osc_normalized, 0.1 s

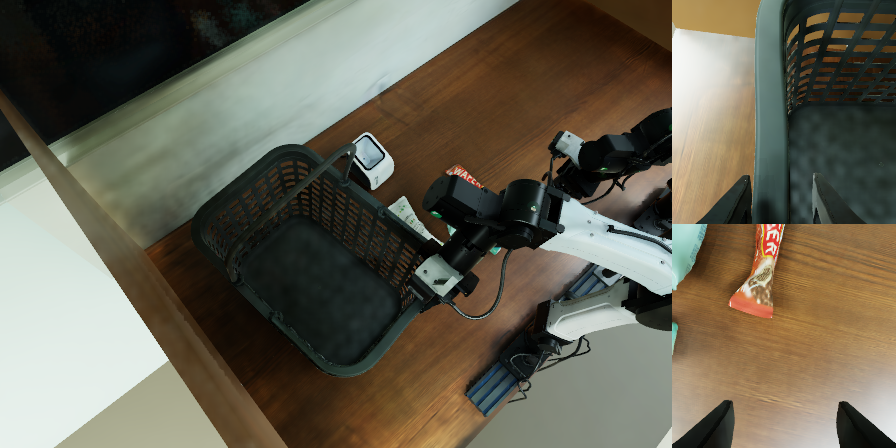R 217 -2 164, 45 9 -89, 20 -98 1, 48. L 203 480 298, -1 70 -72, 99 11 10, 30. Camera 121 720 1011, 35 -28 -89, -64 -77 -1

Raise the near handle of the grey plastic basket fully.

[0.000, 0.000, 0.000, 0.000, 0.000, 0.000, 0.03, -0.001, 0.000, -0.010, 0.000, 0.000, 0.000, 0.40]
